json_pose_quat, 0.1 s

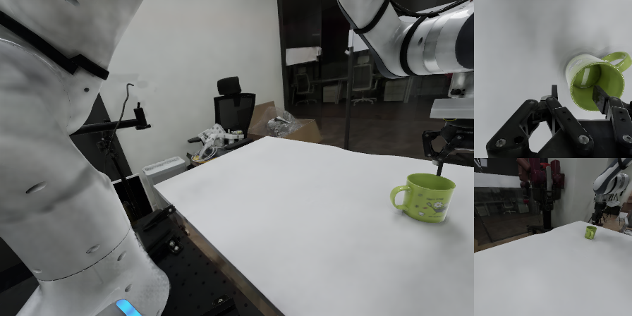R 633 -339 128, -2 -1 -100, 0 100 -1, 53. Camera 38 -309 399, 58 72 -38, 73 -67 -15
{"arm": {"position": [0.633, -0.339, 0.128], "rotation": [0.009, 0.002, -1.000, 0.005], "gripper": 0.053}}

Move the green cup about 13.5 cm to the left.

{"arm": {"position": [0.642, -0.343, 0.125], "rotation": [-0.003, 0.004, -1.000, -0.001]}}
